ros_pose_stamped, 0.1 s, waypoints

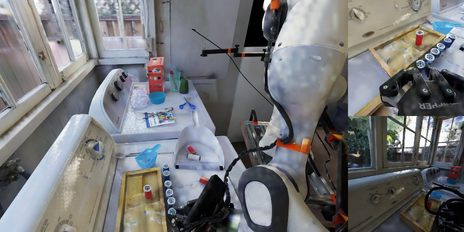R 423 418 50, 75 -37 -55, -44 -90 0, 23. Camera 385 679 558, 12 -83 -54, -99 -15 0
pose: {position: {x: 0.4232, y: 0.4183, z: 0.0505}, orientation: {x: 0.857, y: -0.198, z: 0.464, w: 0.107}}
gripper: {position: 0.0229}

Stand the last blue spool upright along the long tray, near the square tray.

pose: {position: {x: 0.4227, y: 0.4160, z: 0.0460}, orientation: {x: 0.857, y: -0.200, z: 0.462, w: 0.114}}
gripper: {position: 0.0248}
